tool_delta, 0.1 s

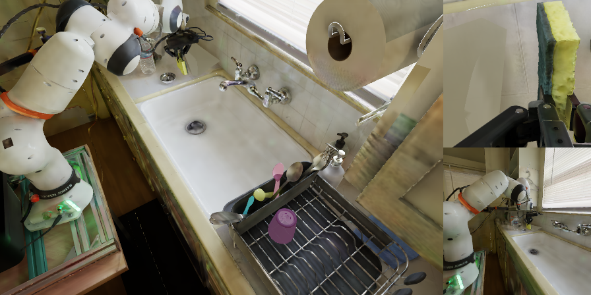R -208 664 1160, -2 98 19, -92 6 -38, 14. Camera 934, 0 76 65, 100 0 0

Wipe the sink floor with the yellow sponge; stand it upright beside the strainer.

R500496525498499494486
